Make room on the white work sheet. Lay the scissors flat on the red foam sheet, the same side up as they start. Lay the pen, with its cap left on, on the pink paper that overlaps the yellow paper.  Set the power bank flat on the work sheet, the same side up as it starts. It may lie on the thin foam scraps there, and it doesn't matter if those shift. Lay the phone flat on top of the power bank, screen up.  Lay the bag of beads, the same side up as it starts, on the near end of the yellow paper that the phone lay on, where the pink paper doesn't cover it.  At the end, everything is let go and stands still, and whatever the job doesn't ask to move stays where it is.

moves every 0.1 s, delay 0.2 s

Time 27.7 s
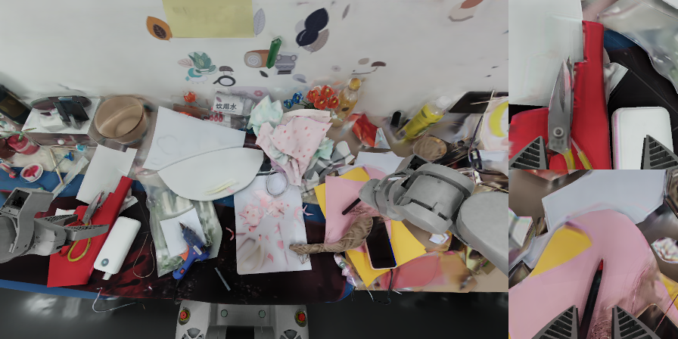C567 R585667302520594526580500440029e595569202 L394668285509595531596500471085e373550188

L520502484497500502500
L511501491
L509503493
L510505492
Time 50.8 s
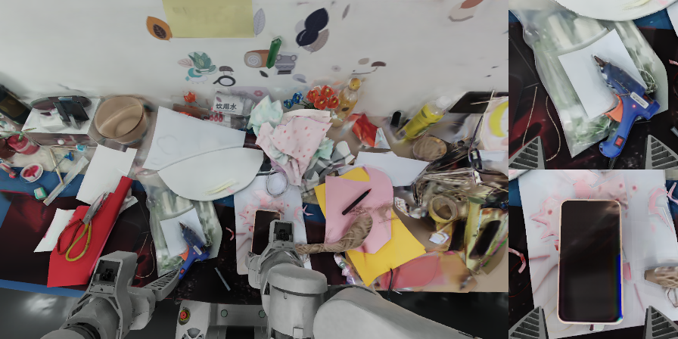C567 R513666263498598519599504490088e585551210 L446655256501594535599504489088e394515194

hold
R516501498500494499460
R530503496499489499460
R529502495498490499475
R530501496499490499500
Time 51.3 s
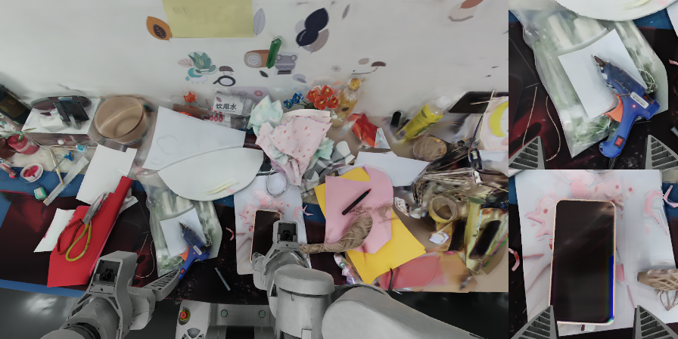C567 R519667262497598518600503498045e588550207 L446655256501594535599504489088e394515194

R533501496499488499500
R529501495498490499500
R530501496499490499500
R535502495499488499500
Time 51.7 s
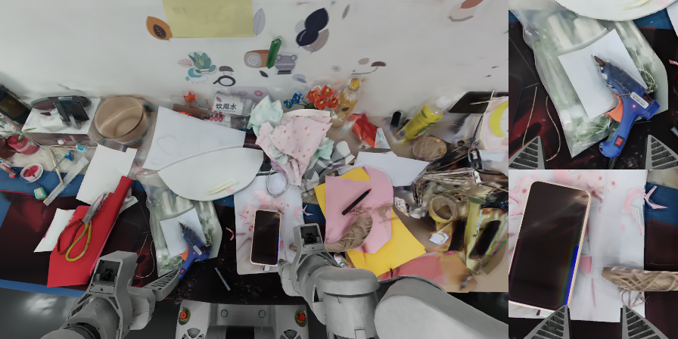C567 R531667260496599516599502513044e595550201 L446655256501594535599504489088e394515194

R531501494498490499500
R531501495498490499500
R534503495499488499500
R531503494498490499500
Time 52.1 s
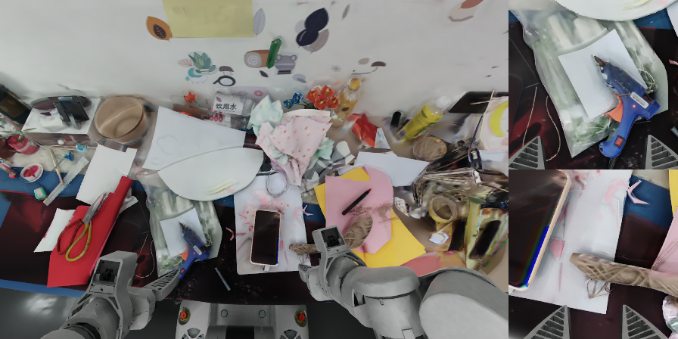C567 R543668258495599514596500529044e601550196 L446655256501594535599504488088e394515194

R530507493498492499500
R531510494499492499500
R528510492498493499500
R517507494498496499500
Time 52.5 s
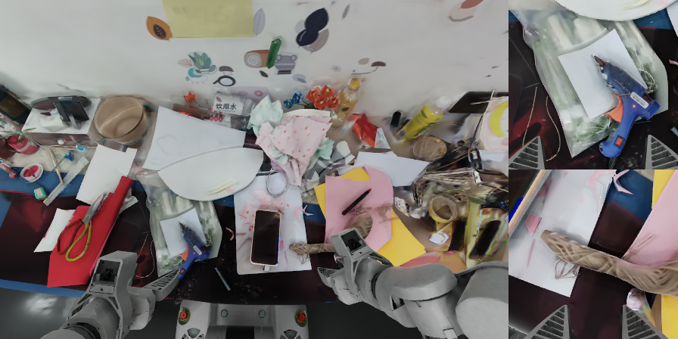C567 R555670257495599513591499542044e605552192 L446655256501594535599504489088e394515194

R513509495
R514511495499498500500
R514511494
R511510495499499499500
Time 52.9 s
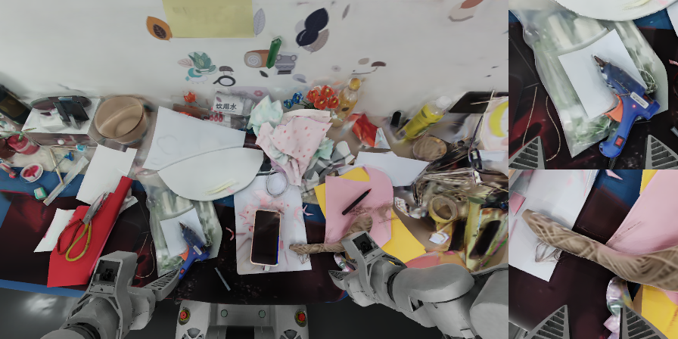C567 R561673256494599512588499547044e607553189 L446655256501594535599504489088e394515194

R510509496
R508507496499499500500e502509497
R507506497e502508497
R507506495
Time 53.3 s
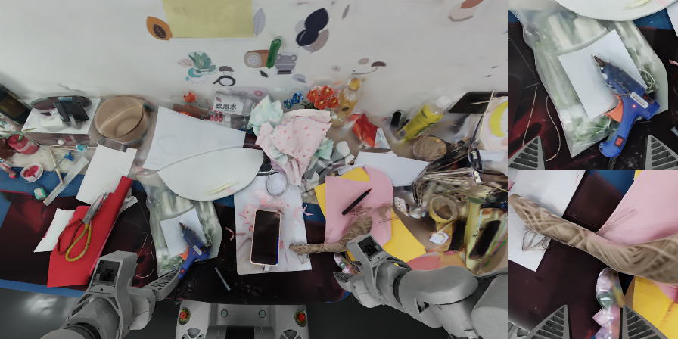C567 R564676255495599512588499548044e608555188 L446655256501594535599504489088e394515194

R507506497499499499500
R507506496
R505505496
R504503496
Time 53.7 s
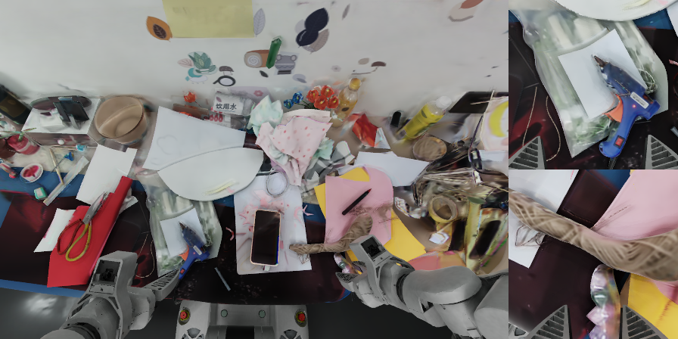C567 R566677255495599512587499549044e609557187 L446655256501594535599504488088e394515194

R503503497
R503503497
R503502497
R503502497
R502502498
R501501499
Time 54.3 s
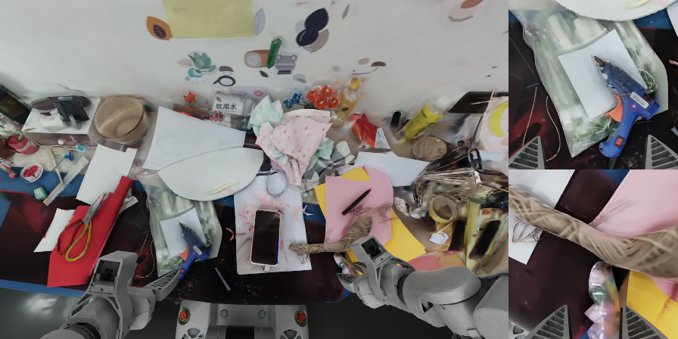C567 R567678254495599511587499549044e609557187 L446655256501594535599504488088e394515194

hold
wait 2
R500502500500498500500
R499503500
R499504500499498500500
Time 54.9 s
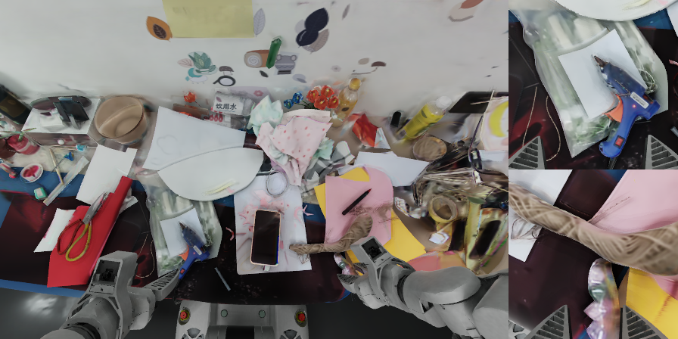C567 R567678254495599511587499549044e609557187 L446655256501594535599504489088e394515194

R499505501
R499506501500499500500
R498504501
R499502503
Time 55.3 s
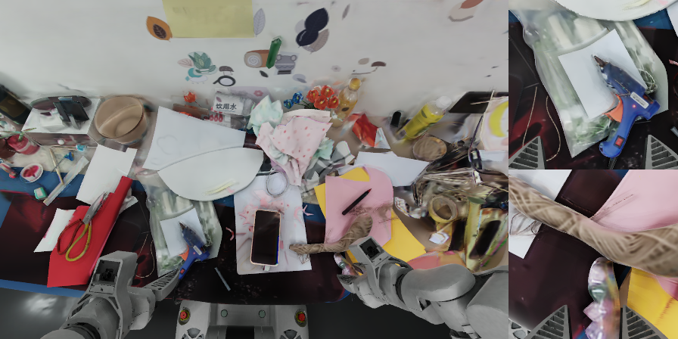C567 R567680254495599509586499551044e608558188 L446655256501594535599504488088e394515194

R500502504
R500502504
R499502503
R499503502
